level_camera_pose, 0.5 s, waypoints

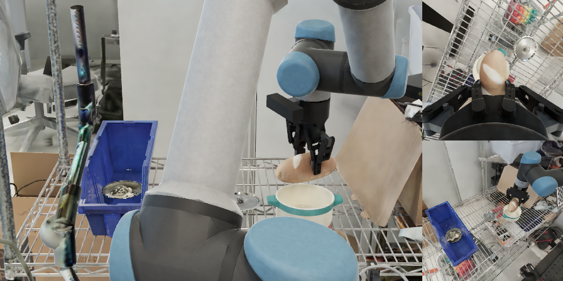R 203 534 1285, 1 99 11, -49 -9 87, 44. Camera 665, 0 35 94, 100 0 0
R551633571501599511451491587044

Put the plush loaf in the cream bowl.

R550643571501599510451492587005
